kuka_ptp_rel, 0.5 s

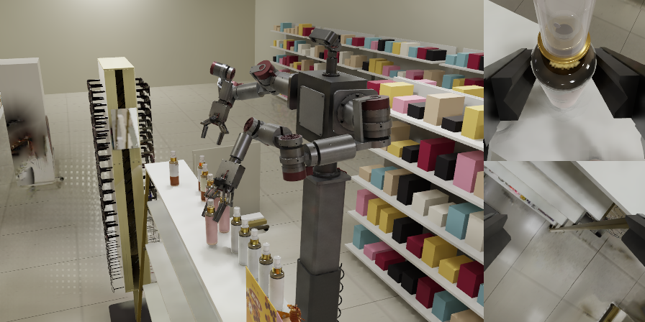R joints 136 -27 -86 -122 84 130 13, 323 -468 134, 32 1 -95, 60 -78 20, 82. L joints 5 77 2 -85 -52 101 -117, 540 271 114, 53 31 -79, 50 -87 -1, 40. Camera 942 1675 848, -32 -88 -34, -94 34 0

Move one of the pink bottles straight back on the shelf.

L: PTP_REL {A1 -0.37, A2 0.60, A3 0.69, A4 5.54, A5 -0.42, A6 -3.82, A7 4.63}
L: GRIP(0.0)
